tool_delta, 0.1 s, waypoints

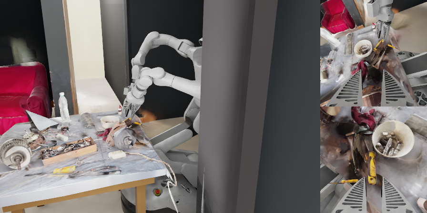R -225 768 1908, -20 94 -27, -82 -1 57, 44. L -191 615 1629, -35 76 54, 94 30 18, 54. Base. Camera 800, 0 34 94, 100 0 0

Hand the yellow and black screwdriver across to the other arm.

R498498521500500502500 L499501500500500500502 B500500500
